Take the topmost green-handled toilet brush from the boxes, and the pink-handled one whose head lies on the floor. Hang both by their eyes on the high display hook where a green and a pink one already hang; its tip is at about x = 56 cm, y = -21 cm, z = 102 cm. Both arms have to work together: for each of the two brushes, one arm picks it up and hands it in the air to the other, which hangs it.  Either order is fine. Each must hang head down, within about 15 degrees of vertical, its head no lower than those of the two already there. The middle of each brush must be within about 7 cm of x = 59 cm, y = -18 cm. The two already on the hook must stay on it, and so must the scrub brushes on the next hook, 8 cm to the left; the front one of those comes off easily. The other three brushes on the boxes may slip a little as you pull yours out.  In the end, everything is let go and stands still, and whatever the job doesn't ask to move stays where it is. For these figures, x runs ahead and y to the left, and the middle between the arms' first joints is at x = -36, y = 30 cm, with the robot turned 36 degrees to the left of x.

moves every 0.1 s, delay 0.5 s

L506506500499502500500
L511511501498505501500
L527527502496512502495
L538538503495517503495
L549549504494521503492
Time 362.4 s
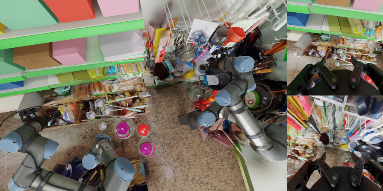C578 R609710349487590542595499531088 L352706261485588545594499533088

L551551504493522504500
L553553504493523504493
L553552504493523504495
L553552504493523504491
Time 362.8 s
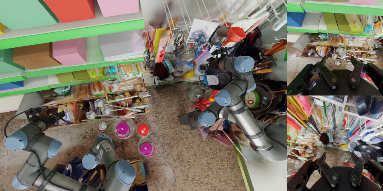C578 R609710349487590542595499531088 L358712262488589544597501524085

L552552504492523504495
L552553504492522504492
L552554504492522503500
L552554504493522503492
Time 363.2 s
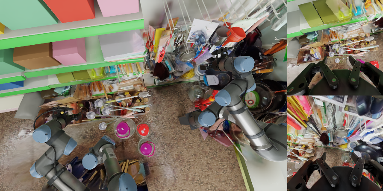C578 R609710349487590542595499531088 L377730263495592538600507496077

L552554503493523503495
L553553503493523504491
L553553503492523504500
L552553504492523504492
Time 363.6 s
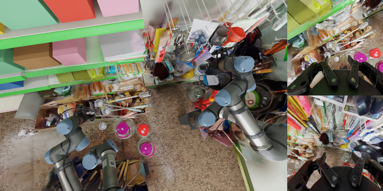C578 R609710349487590542595499531088 L393747265500595531595509470070

L552553504492523503500
L551554503493523503492
L551554503493522504500
L546554503494520504493
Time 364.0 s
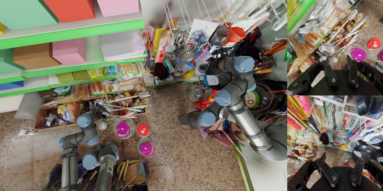C578 R609710349487590542595499531088 L415769266504598520580509441060

L543554504494518503500
L533556503495515502495
L528557503496512502500
L517557501498508501500
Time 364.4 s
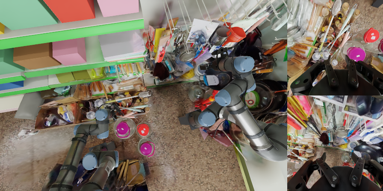C578 R609710349487590542595499531088 L434788268504599510560505420052

L513556501499505501500
L505542500
L503528499
L500511500
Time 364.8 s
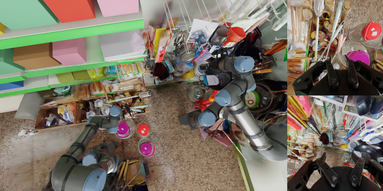C578 R609710349487590542595499531088 L447805269502600503542502409047

L500506499
hold
hold
hold
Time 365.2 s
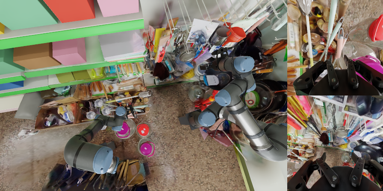C578 R609710349487590542595499531088 L453826269500600501535501406045

hold
L504505499499501500500
L508509498499501501500
L513519498499500502500
L514525498
L510531499
L505531499499500501500
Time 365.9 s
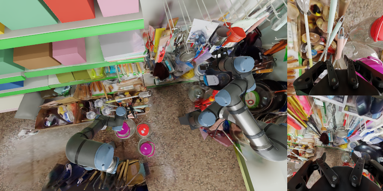C578 R609710349487590542595499531088 L453828269500600500535500406045

L501528500
L500525500
L500518501
L500514501
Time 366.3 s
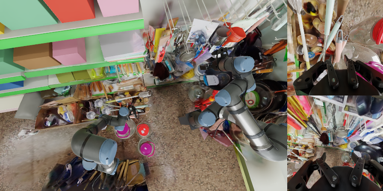C578 R609710349487590542595499531088 L456834268499600499535500406045

L500506501500500500460
L500503500500500500460
L500499501500500500460
L500499501500500499474
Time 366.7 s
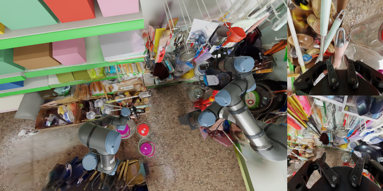C578 R609710349487590542595499531088 L457844268498600498535499406045

L500499501500500500475
L500499501501500500475
hold
hold
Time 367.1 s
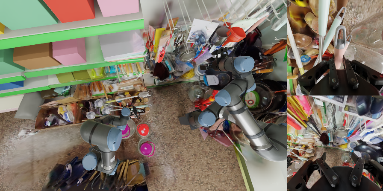C578 R609710349487590542595499531088 L457848268498600498535499406027

L500495500500500498490
L499490500501500497490
L496474499503499492490
L494461498505499488490
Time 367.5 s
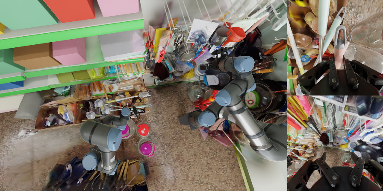C578 R609710349487590542595499531088 L457848268498600499535500406026

R498499499500499501500 L489445496507498482490
R496499497501498502500 L486440495508497480490
R491496493502495504500 L479436493509496478490
R487495489503492506500 L475437491509497478490
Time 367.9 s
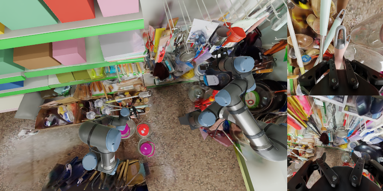C578 R609710349487590542595499531088 L457845268500600500535499406026

R480491484504488509500 L473436491509497481490
R476490481505486510500 L475436491508497483490
R472488479506485511494 L482434494506497489490
R471489478506485512494 L486432496504498492490
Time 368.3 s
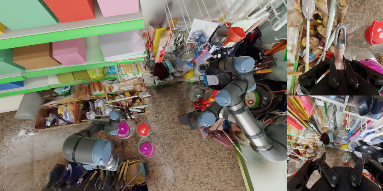C578 R608710349485589543595500532088 L453826266522597508538499407026

R471489477505484513491 L493430498502499496490
R472488477505484512500 L495429499502499497490
R472488477506484512495 L498429500501499498490
R472488477506485512500 L499429501501499498490
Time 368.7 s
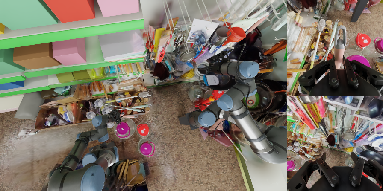C578 R601707343470585544588508546088 L444802263544588519541500409026

R472488477506484513495 L500428501
R472488477506484512500 L501428501502499498490
R473488477506484512495 L501428501
R472488477506484512500 L502429501501499498490
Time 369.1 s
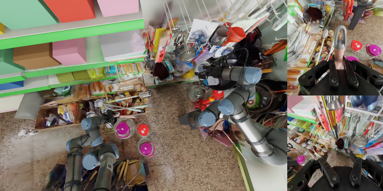C578 R590703335449575541576517563079 L441777262548585523543500410026

R473488477505484512500 L505429502501500498490
R473489477505484512500 L508430503501501497490
R473489477505485512495 L514431506502503496490
R472489477506485512495 L519433508502504495490
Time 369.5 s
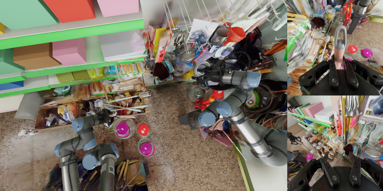C578 R580699327430563534558522578074 L441751262550583524544500410026

R472488477506484512493 L528438510503506494490
R472489477506484512500 L532442511503506493490
R472489477505484512500 L543455513503505493490
R472489476505484512500 L550465514503503492490
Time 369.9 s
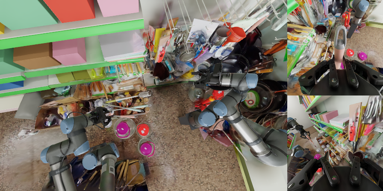C578 R570694318416549523538524589072 L443725263553581525543500410026

R473489477505484512495 L562481515503502492490
R473489476506484512495 L566488516503501491490
R473489476506484512493 L571496516502500492490
R473489476506484512500 L571497516502499491490
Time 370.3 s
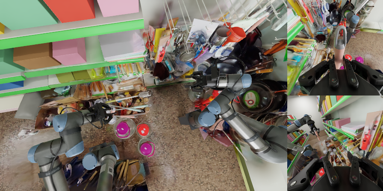C578 R560690310406534508516521597065 L453702266560576524537500407026

R474490477505485512495 L572498516503500492490
R474490478505485511500 L572498516503500491490
R478490481504487510500 L570498516503500492490
R482492484504489508500 L566497515502499492490
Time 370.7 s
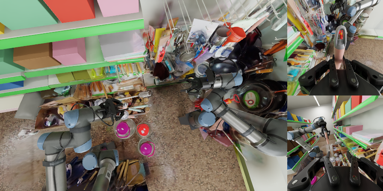C578 R550685301402519491493514599060 L475694272568568526535501406026

R488495489502493505500 L548498511502499495490
R492496493502495503500 L532499508501500496490
R497498497 L513500504
L506500502
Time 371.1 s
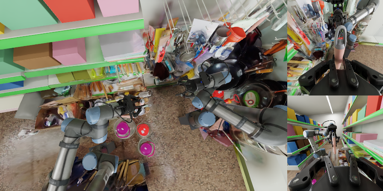C578 R541681293404506473473505596055 L501693278575559529535500406026

hold
hold
R493500497
R485499494
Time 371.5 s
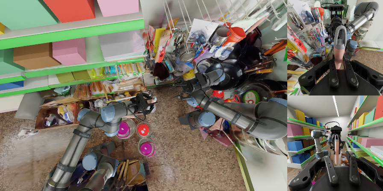C578 R537680289407501464464500593055 L517692281579554530536500407026

R471499489500500499500
R462499486
R458499484500500498500
R460499484
R466499486500500498495
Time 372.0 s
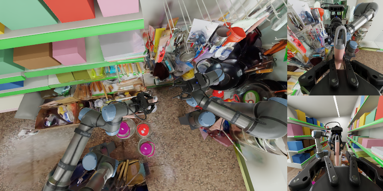C578 R535679288407500464464500593055 L518692282579553530536500407026

R469500488500500499495
R478500492500500499494
R484500494
R492500497500500500460
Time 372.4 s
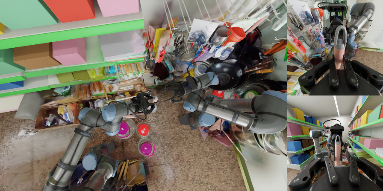C578 R522679283407502464464501593055 L518692282579553530536500407026

R496500499500500500460
R499500500500500500460
R500499500500500500466
R500499500500500500475
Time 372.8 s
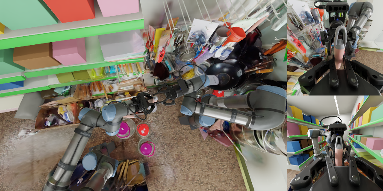C578 R512679279407503464464501593049 L518692282579553530536500407026

R500499500500500500475
R500500500500500500475
R500500500
L500501501500500501527
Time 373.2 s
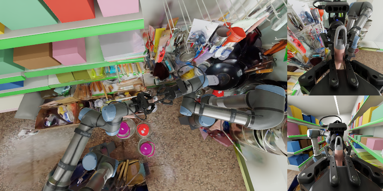C578 R511679279407503464464501593026 L518692281579553530536500407026

L500501501500500501527
L499501501500500500527
L499500500500500500518
R505500503500502500490 L495504498500500501505
R511500507500503501490 L491507497
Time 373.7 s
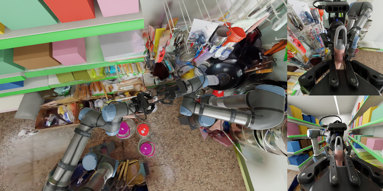C578 R511679279407503464464501593026 L518692281579553530536500407026

R526500516500508501490 L480520496499501505500
R537500523500511501490 L472530495498501507500
R551500531500515501490 L469543496497502511500
R558500536500516501490 L471551499497503513500
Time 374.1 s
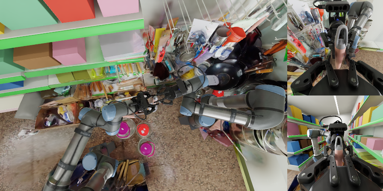C578 R511679279407503464464501593026 L518692282579553530536500407053

R563500539500518501490 L476562504496504516500
R563500538500519501490 L480569506496504517500
R562501537500520501490 L484574508496504518500
R563500538500521501490 L485574508496504518500
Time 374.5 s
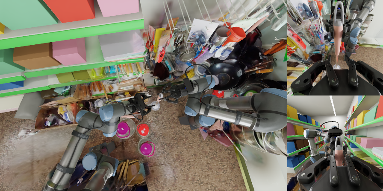C578 R521679285404502474474500596026 L511700280576559528535501406053

R563500539500522500490 L485575508495504518500
R563499538500522500490 L484575508495504518500
R563499537500523500490 L485575508495505519500
R564499537500524500490 L485574508495505519500
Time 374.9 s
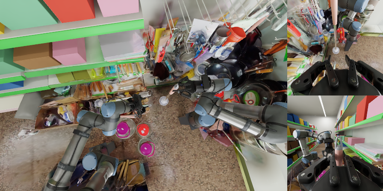C578 R543679298400501496496500600026 L502722281564574522530503405053

R564499536500525500490 L485574508495504519500
R565499536500525500490 L484574508496504518500
R565499534500524500490 L485573509496504518500
R567498533499523500490 L485573509496504518500
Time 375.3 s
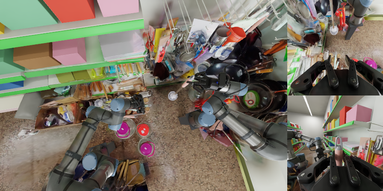C578 R566679312403500523523500597026 L497749285546588515524503403053

R568498530499522500490 L487572508496504517500
R569498528499522499490 L487572507496504515500
R570499525499522499490 L489570505497503512500
R571499524499521499490 L490569504498502510500
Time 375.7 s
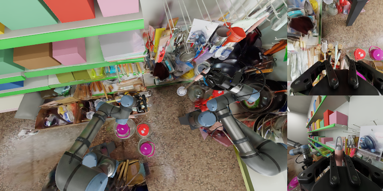C578 R589679325415500552552500585026 L491776287524597507518503402053

R571498523499520500490 L493564502499501506500
R571498523499519499490 L495561501498501504500
R569497524498518499490 L497544500
R568496526498517499490 L498530500
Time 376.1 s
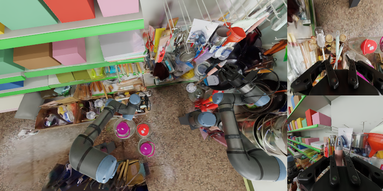C578 R610678335430501571571501570026 L487799290506600502514501401053

R565494531498515500490 L499512501
R563493534499513500490 L498506500
R559492539499510501490 L499501500
R556490541499509501490
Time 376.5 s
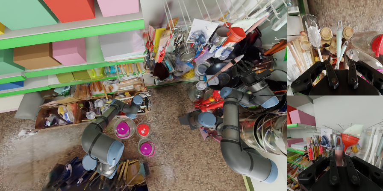C578 R636677344451503587587501549026 L484823291497600500512500401053

R553488546499507501490
R551487548499506501490
R545489545499505501490
R539490540499504501490
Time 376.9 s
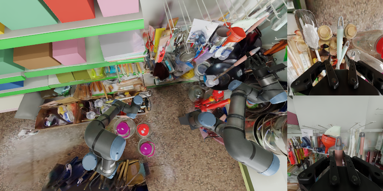C578 R662675356470505595595501530026 L484830291496600499511500401053

R527493527500503501490
R519496519
R508499508
R504499504
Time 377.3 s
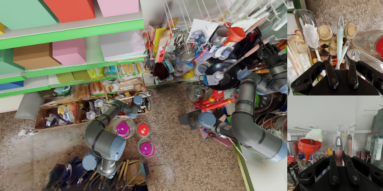C578 R679671371477506597597502523026 L483830291496600499511500401053

hold
hold
R505500503 L498505498
R509500507 L497510495
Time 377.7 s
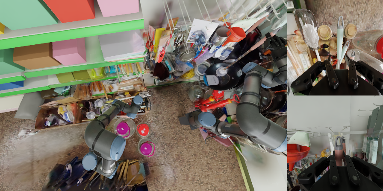C578 R690668383481506598598504519026 L483830291496600499511500401053

R516501514 L495520494501501501500
R520502518499501500490 L494527494
R518502519 L495530495
R513502518 L497529497
R506502518 L499525499
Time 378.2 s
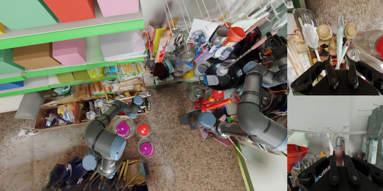C578 R692668384481506598598503519026 L483831291496600499511500401053

R501502519 L499523500
R497501518 L499515501
R497501517 L500511501
R497502516 L500504501500500500460
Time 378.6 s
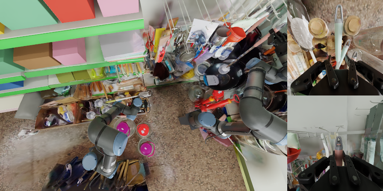C578 R698669390482506598598504518026 L481840289495600500510501401053

R497504516 L501502501500500500460
R497505516 L501499501500500500460
R497506516 L501499501500500500466
R497506515 L500499501500500500477
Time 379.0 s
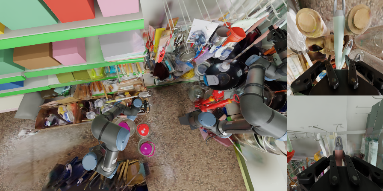C578 R698669396482507598598504518026 L481848288495600500510500401053

R497505515 L500499501500500500477
R498504515 L500499501500500500477
R498504516
R497504516
